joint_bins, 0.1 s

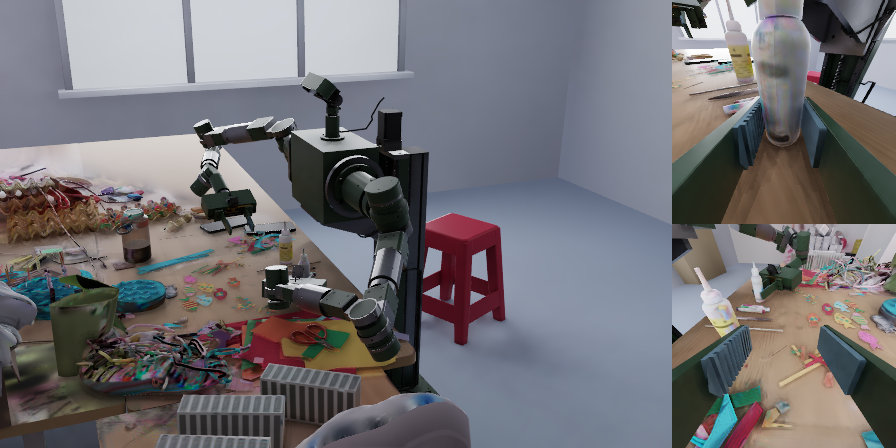R joints -26 31 5 -132 116 27 -53, 326 -118 96, -7 93 -36, 100 8 0, 62. L joints 18 33 10 -128 -151 45 96, 225 156 27, -51 -83 -22, -85 52 0, 30. Torso joints 505. Base. Head 0 49. Camera 802 1838 835, -35 -87 -34, -93 37 0

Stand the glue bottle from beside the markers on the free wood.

128 128 128 128 128 128 128 184 129 129 127 129 129 129 128 53 128 128 128 128 128 128
